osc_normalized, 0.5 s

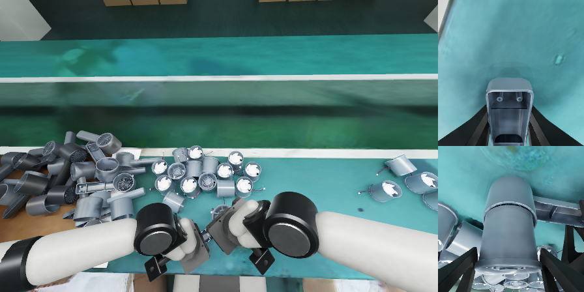R 314 -27 99, 23 22 -95, -68 73 1, 60. L 258 58 22, 5 -6 -100, 84 54 1, 32. Camera 259 -25 581, 50 4 -87, 2 -100 -3

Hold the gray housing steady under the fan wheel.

[-0.047, -0.051, -0.080, 0.207, -0.233, 0.004, 0.00, -0.005, -0.001, 0.003, -0.002, 0.003, -0.004, 0.56]
